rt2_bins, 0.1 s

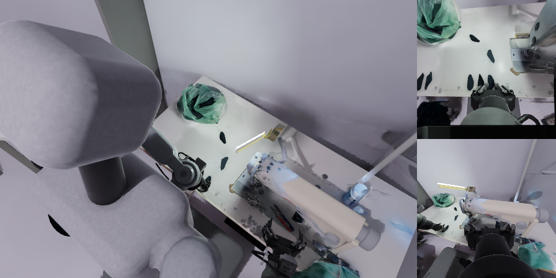R 292 -330 227, 78 23 -58, 26 -96 -2, 89. L 309 19 13, 37 0 -93, 0 -100 0, 23. Camera -26 -281 1159, 39 32 -86, 62 -79 -2

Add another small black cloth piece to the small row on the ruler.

0 128 128 128 128 128 128 0 128 128 128 128 128 128 152
